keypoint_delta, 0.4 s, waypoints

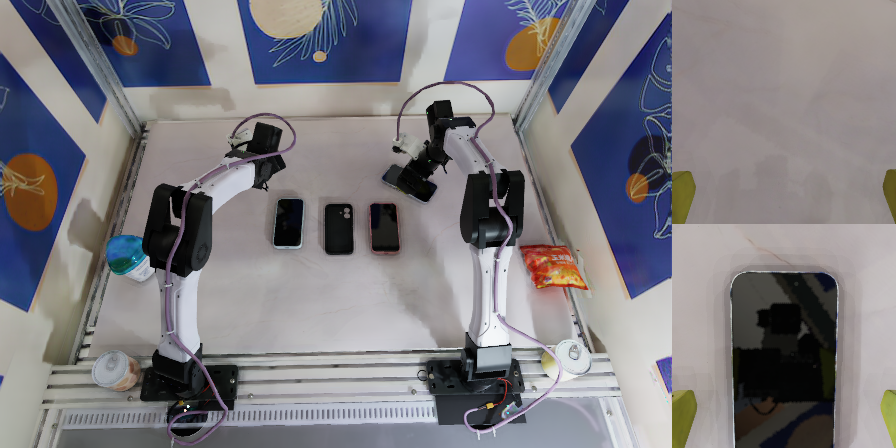R 196 902 692, -29 93 24, 56 -4 82, 92. L -230 873 693, -28 74 61, 86 -9 51, 92. Camera 952, -1 86 51, 100 1 0

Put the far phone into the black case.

R499535502501500489507504496 L500500500504500502496501498
